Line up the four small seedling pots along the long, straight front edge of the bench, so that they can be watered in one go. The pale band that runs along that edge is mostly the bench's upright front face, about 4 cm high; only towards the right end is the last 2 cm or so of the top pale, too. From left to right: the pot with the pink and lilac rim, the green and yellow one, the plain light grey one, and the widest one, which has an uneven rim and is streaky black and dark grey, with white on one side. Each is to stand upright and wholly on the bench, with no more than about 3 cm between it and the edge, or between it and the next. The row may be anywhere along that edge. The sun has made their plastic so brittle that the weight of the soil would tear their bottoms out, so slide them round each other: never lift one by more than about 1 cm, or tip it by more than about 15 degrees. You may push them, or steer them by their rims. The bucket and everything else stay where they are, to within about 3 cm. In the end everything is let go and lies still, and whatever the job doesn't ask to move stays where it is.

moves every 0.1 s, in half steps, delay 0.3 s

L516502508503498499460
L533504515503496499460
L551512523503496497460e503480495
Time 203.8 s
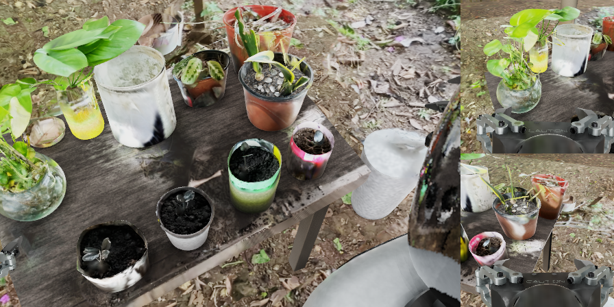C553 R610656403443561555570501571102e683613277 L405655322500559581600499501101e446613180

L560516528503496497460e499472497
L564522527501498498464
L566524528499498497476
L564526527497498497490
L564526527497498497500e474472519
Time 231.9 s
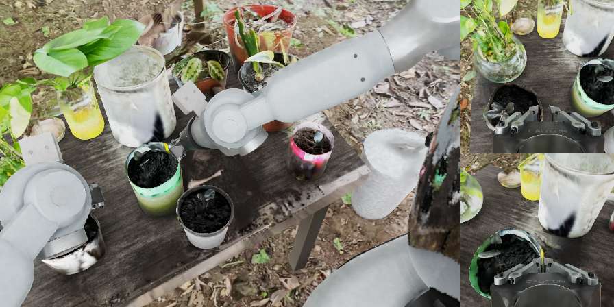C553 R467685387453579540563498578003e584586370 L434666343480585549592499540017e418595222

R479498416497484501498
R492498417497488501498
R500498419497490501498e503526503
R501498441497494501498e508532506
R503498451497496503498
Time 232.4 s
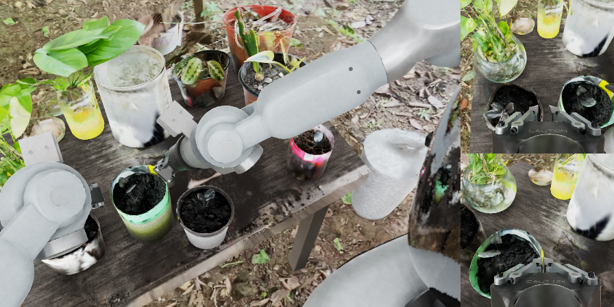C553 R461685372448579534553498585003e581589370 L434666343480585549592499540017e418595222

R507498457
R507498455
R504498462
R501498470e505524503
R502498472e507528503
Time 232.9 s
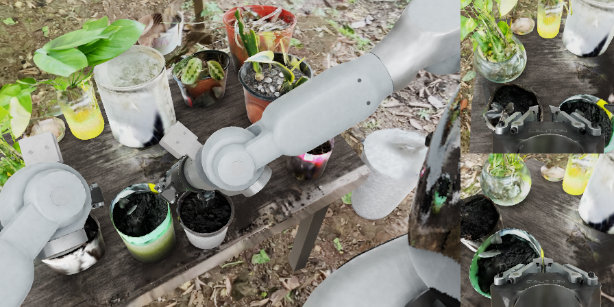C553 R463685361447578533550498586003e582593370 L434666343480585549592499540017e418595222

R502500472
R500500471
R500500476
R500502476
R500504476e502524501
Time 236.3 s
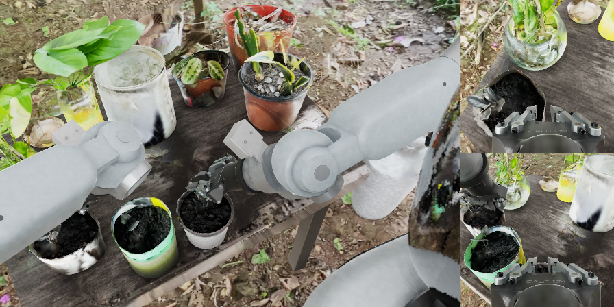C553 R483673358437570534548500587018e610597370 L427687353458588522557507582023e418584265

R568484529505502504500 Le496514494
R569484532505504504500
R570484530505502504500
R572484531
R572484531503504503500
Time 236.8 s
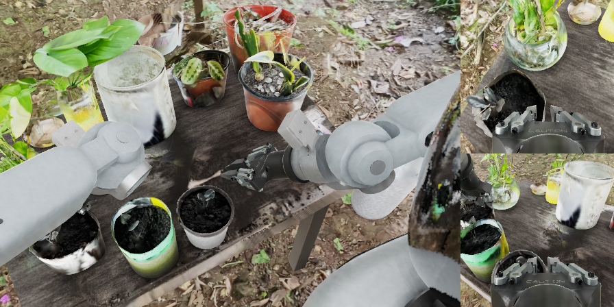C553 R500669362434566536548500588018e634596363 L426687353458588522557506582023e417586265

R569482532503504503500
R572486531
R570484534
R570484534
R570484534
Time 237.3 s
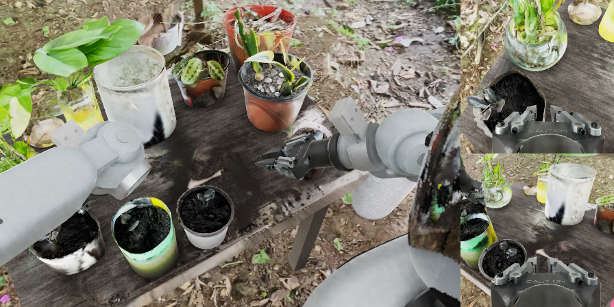C553 R518666367432564536548501588018e657595347 L426687353458588522556507582023e417586265

R573486533
R573486533
R574486536
R575484539 Le497510497
R574484541503506499500 Le497510497
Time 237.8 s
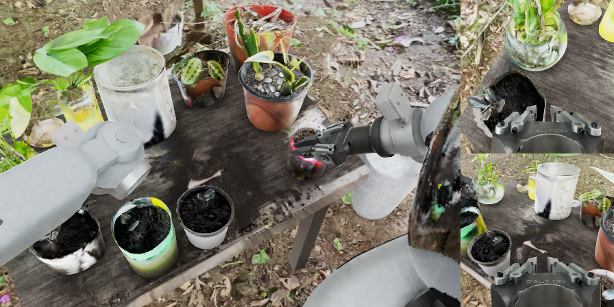C553 R535663372432564536547501588018e673598326 L426687353458588522556507582023e417586264

R575484539502506496500
R575484539
R576484540503504497500
R576486540502504496500
R576486540500506496500
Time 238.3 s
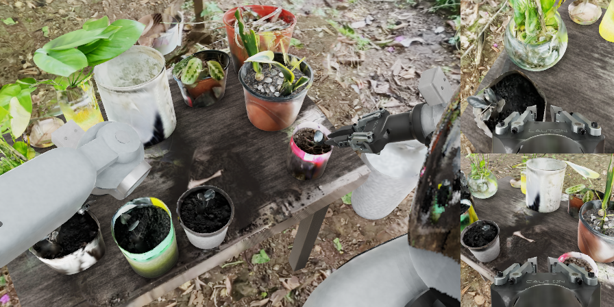C553 R552661376433565535548501588018e681602306 L426687353458588522556507582023e417587264

R579486539500506496500
R577486538500504496500e504488467
R577490538501504494500e503482475
R553496529501506494500
R546496525500506496500
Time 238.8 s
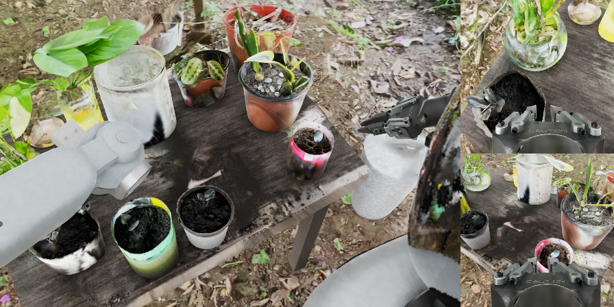C553 R570658382435568534547501588018e684605294 L426687353458588522556506582023e417587264

R547494522
R554494527500504496500e501480487
R538496522e501476494
R531498519
R528498515500504496500
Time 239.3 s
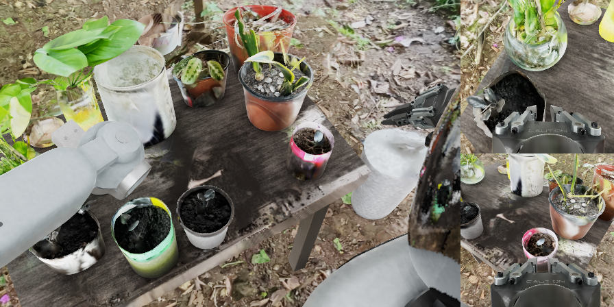C553 R581657386438571533548501588018e684603291 L426687353458588522556507582023e417587264

R531498519500504496500
R524496515e500484496
R524498515e500482496
R525500514502504496500
R526498514
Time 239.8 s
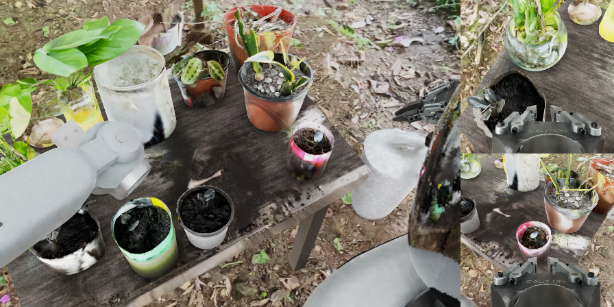C553 R587657387440573532548501588018e684600290 L426687353458588522556507582023e417587264

R522496514
R517496515
R512496512
R511498509
R511498509
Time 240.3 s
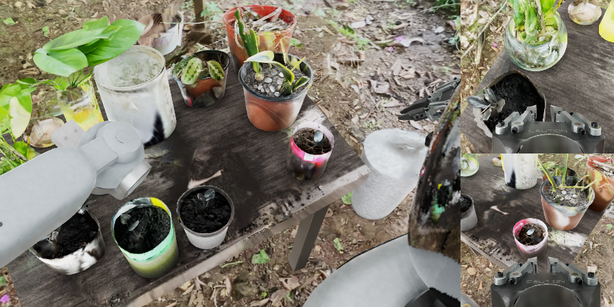C553 R590657388441574532548501588018e684597289 L426687353458588522556507582023e417587264

R507498508
R505498504
R503498503
hold
hold
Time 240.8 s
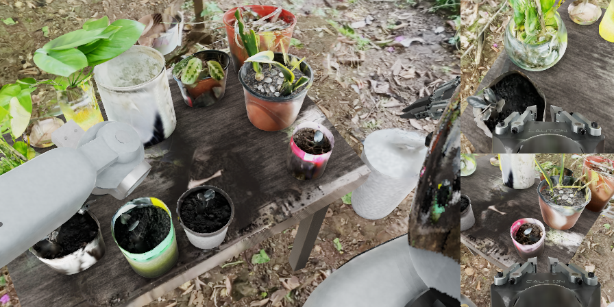C553 R591657389441574533549500587018e684597289 L426687353458588522556507582023e417587264

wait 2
L500506500
L500512500
L500510500
L502510501
L501514503
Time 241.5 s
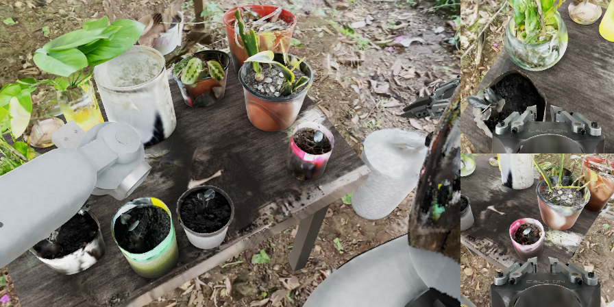C553 R591657390441574534549500587018e684597289 L426688353458588522556507582023e417587264

L502512501
L500512500
L501514503
L502512501
L502510501
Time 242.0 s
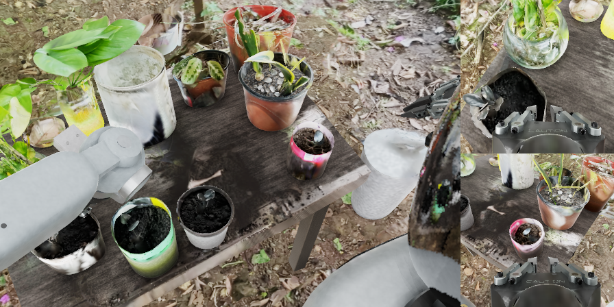C553 R591657390441574534549500587018e684597289 L426690353458588522556507582023e417588265

L502514501
L500512500
L500512500
L501514503
L502512501
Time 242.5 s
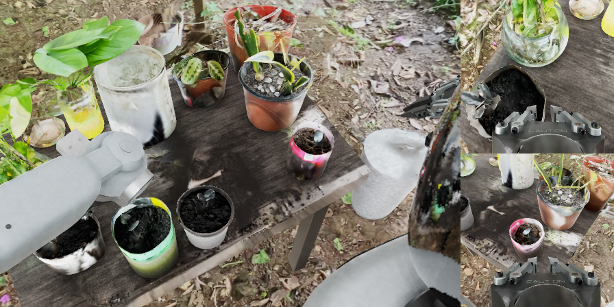C553 R591657390441574534549500587018e684597289 L426693353458588522556507582023e417589266

L500508500e498512499
L500508500e498514499
L500508500
L500508500
L500500500
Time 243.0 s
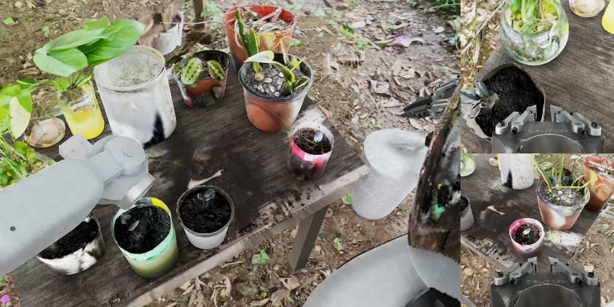C553 R591657390441574534549500587018e684597289 L426695353458588522557507582023e417591266

hold
L500500500
hold
L501498498500500500477
L503498499500498500477
L503498499500498500486
hold
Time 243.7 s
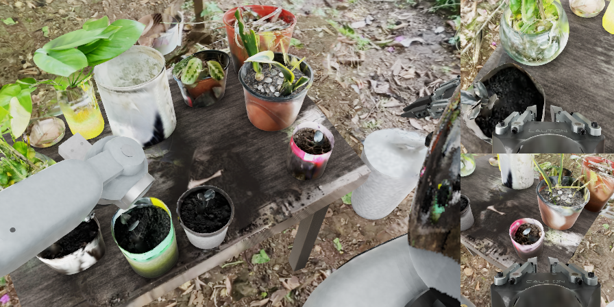C553 R591657390441574534549500587018e684597289 L426695354458588522557507582019e417592266

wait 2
L508496506500506500498
L516492514500512500498
L530492531501520498498
L540494547503526499498
L541494559504526500498
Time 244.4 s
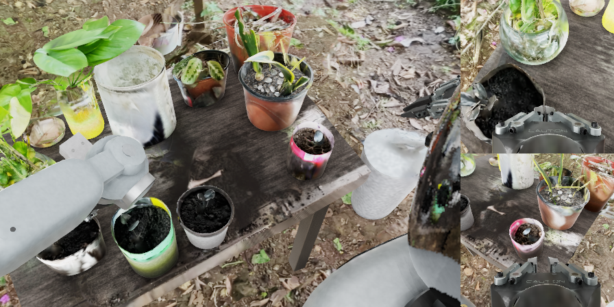C553 R591657390441574534549500587018e684597289 L427695353458588522558507581003e417591267

L540494562502522501498
L538494566502518501498
L540494567503518499498
L542496561503518499498
L546496558503518499498e514516537
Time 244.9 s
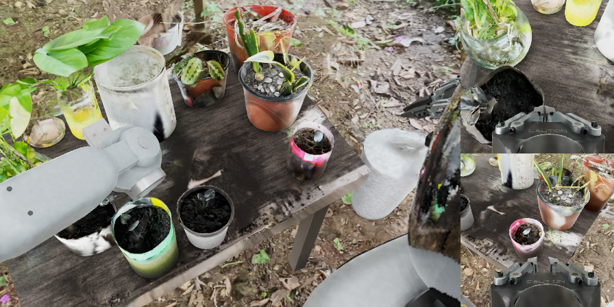C553 R591657390441574534549500587018e684597289 L436695364463588529573508568003e419590274

L555496554503518499498e515518535
L560496547503518499498
L567496542503520499498
L569496536503522499498
L572496531503522499498
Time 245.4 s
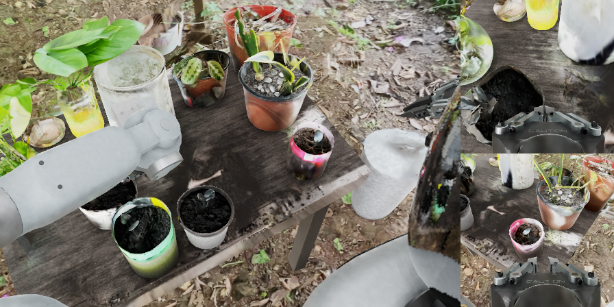C553 R591657390441574534549500587018e684597289 L447695378468588535582507556003e423592284

L573498527501522498498
L574498525501524498498
L575498523503524499498
L575498519501524498498
L578498518501524498498
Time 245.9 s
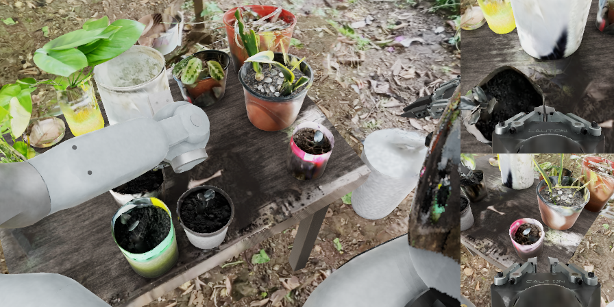C553 R591657390441574534549500587018e684597289 L464694385475588540591507540003e428592293

L578498518501524498498
L578498516501524498498
L578498512501524498498e518510524
L500500500500500500498
L500500500500500500498
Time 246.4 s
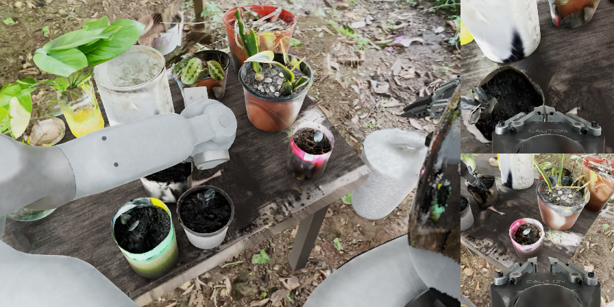C553 R591657390441574534549500587018e684597289 L480694389483588544597507523003e432592299

L476504500498500508498
L507502503
L504500502
L504500500
L504502500
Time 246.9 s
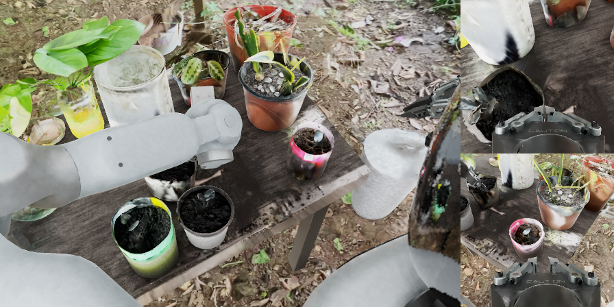C553 R591657390441574534549500587018e684597289 L482694389483588544598509519003e433593300

L513500501501504498498
L522498504501506498498
L541498506500514500498
L557498506500520500498
L566498506501522498498
L567498502501524498498
L570498497501524498498
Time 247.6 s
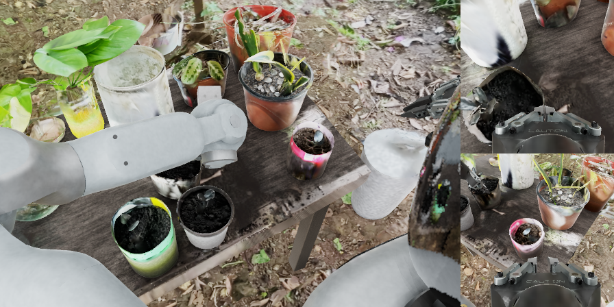C553 R591657390441574534549500587018e684597289 L487694390486588545599510512003e435592302

L569498494500522500498
L569498488500520500498
L570498482501518498498
L567498474501516498498
L566498471500514500498
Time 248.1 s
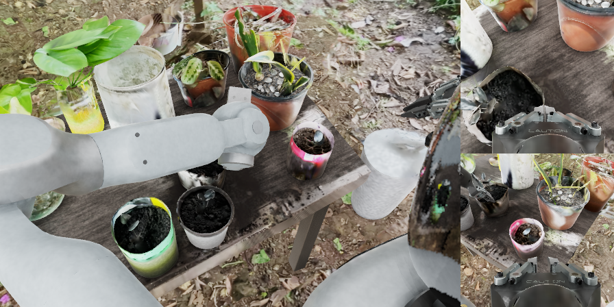C553 R591657390441574534549500587018e684597289 L503694390495588547599510493003e439592307

L564498466500512500498
L562498460501512498498
L558498456501508498498
L550498459
L536500470
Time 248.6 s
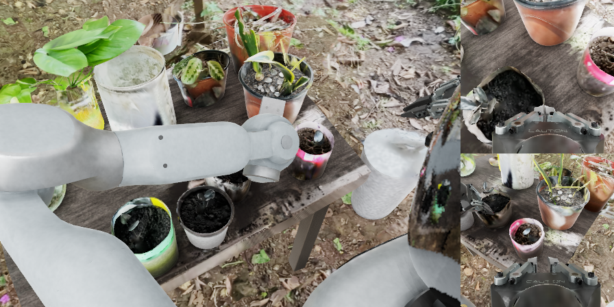C553 R591657390441574534549500587018e684597289 L518694383501588548598510481003e443592311

L525500474
L522498475
L523498473
L521500479e501518503
L516498485e497522501
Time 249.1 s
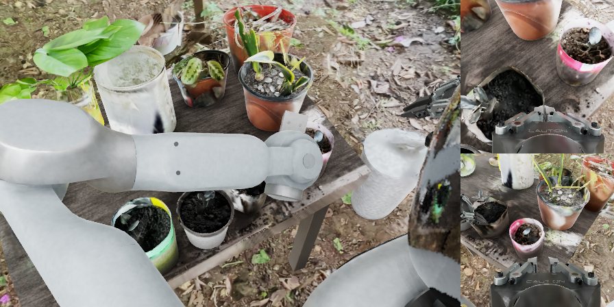C553 R591657390441574534549500587018e684597289 L527694375502588548597510479003e446593314

L513500486
L510500487
L510500487
L509500491
L509502491
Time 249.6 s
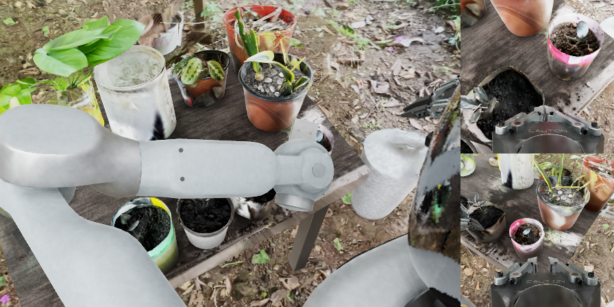C553 R591657390441574534549500587018e684597289 L530694371502588548597509479003e447596315

L509502489
L509502491
L505502494e496512498
L504502495e496512498
L504502495
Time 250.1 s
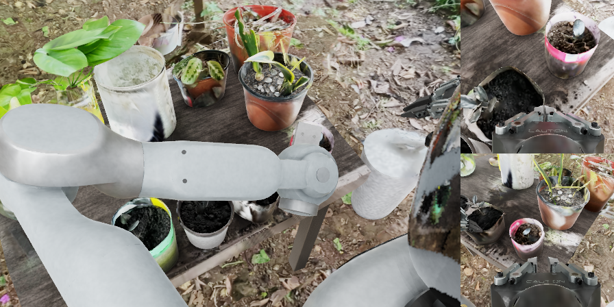C553 R591657390441574534549500587018e684597289 L531694369502587548597509479003e448597315

L504502495
L504502495
L504502495
L502502496
L502502496
L502500496498502499516
L502500496498502499516
L501494498500500500513
L496488505
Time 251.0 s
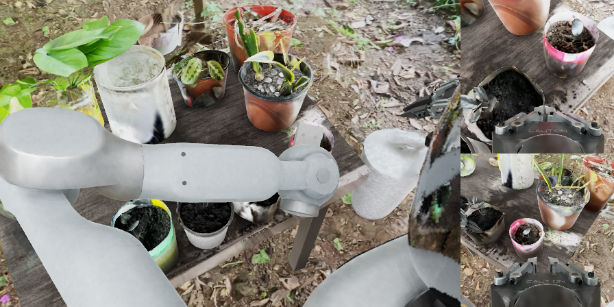C553 R591657390441574534549500587018e684597289 L532694369502588548597509479004e447598315

L498464508503498499500
L497444512503496499500
L503450537506492496500
L507466556510488493500
L510478564510486493500
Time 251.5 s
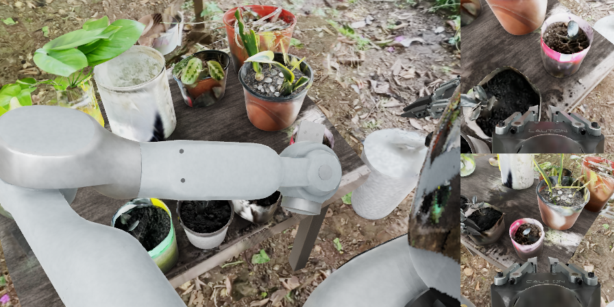C553 R591657390441574534549500587018e684597289 L533690368503588547597508479018e447597315

L512482565509488495500
L511484567509490495500
L510484569509490495500
L504490544505492498500
L504492539505494498500
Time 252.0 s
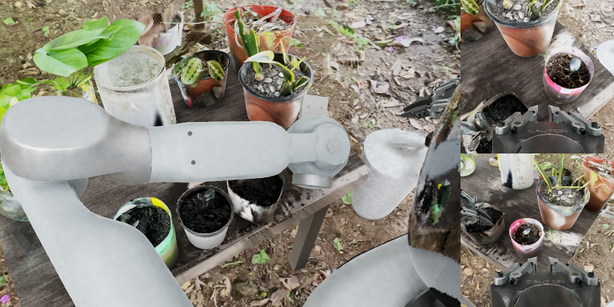C553 R591657390441574534549500587018e684597289 L536683381503584553599504488018e450595317

L505492542507492499500
L505492542507492499500
L501494527
L497496525503496497500
L502496525505496498500
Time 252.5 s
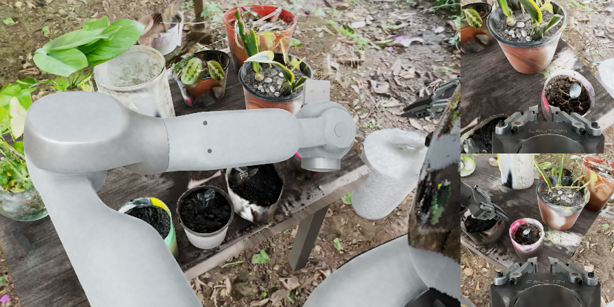C553 R591657390441574534549500587018e684597289 L539682391502582558600501495018e455597320

L500498524504496500500
L500498520504496500500
L497498521504496500500e504518502
L500500520503496499500e505520503
L500498520
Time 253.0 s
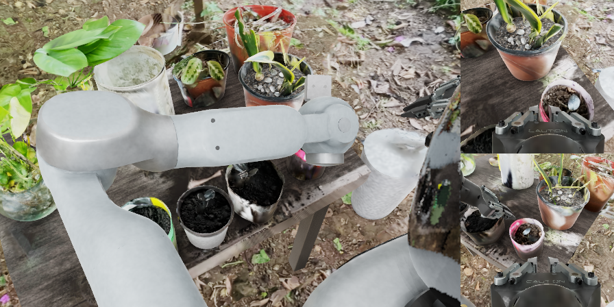C553 R591657390441574534549500587018e684597289 L540682396502580560600500498018e457598322

L497496516
L496496509
L497496505
L497496505
L497496505
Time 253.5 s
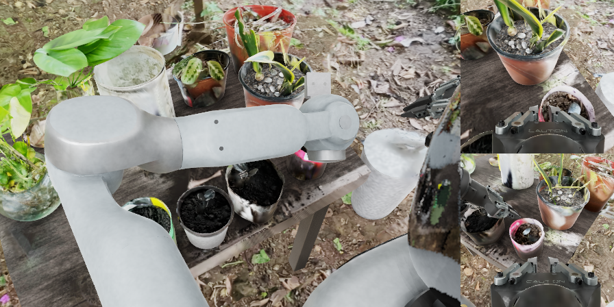C553 R591657390441574534549500587018e684597289 L541682399501579561600499500018e458601322

L496496505
L497496505
L498498504
hold
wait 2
L500506500502498501507
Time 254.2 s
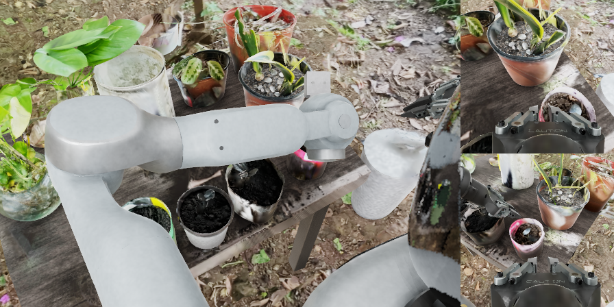C553 R591657390441574534549500587018e684597289 L541682400501579561600499500018e458601322

L500512500502498501507
L499516497500500500505
L496516498
L496518498
L496518498
L496516498
L498518499
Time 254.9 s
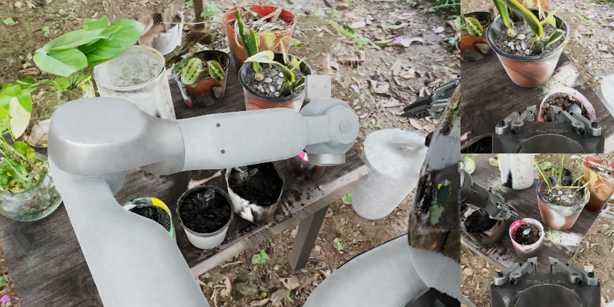C553 R591657390441574534549500587018e684597289 L541684400501578563600499500024e459602323

L498518499e498520499
L498516499e500520500
L498516499
L496514500
L497516497
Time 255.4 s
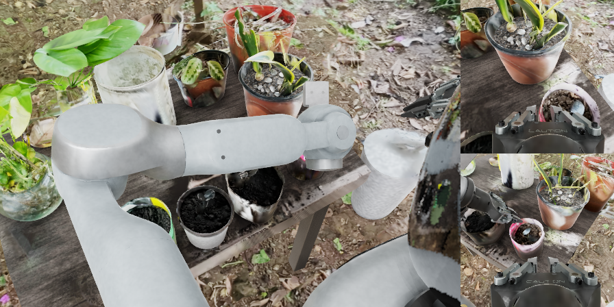C553 R591657390441574534549500587018e684597289 L541687400501578563600499500024e459605323

L499518497
L499518497
L499510497
L501506498
L500504500
